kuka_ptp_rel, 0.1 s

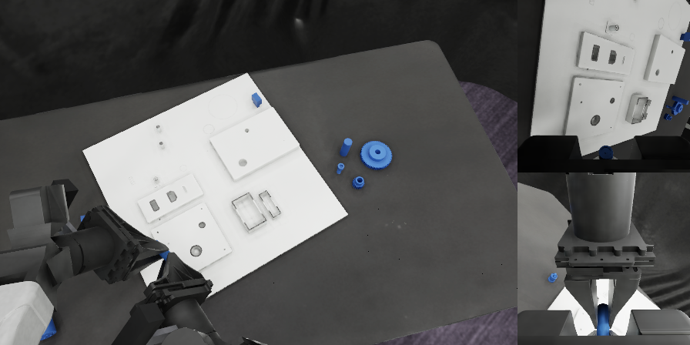R joints 58 107 51 42 38 -30, 347 81 103, 92 33 -19, 38 -69 62, 12. L joints -7 103 77 -40 30 -42, 366 95 108, 30 -54 -79, 38 -69 62, 12. Camera 159 -2 780, 40 -13 -91, -29 -96 1

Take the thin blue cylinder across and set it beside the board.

R: GRIP(32.9)
L: PTP_REL {A1 0.00, A2 0.05, A3 0.00, A4 0.00, A5 0.01, A6 0.00}
L: GRIP(3.7)
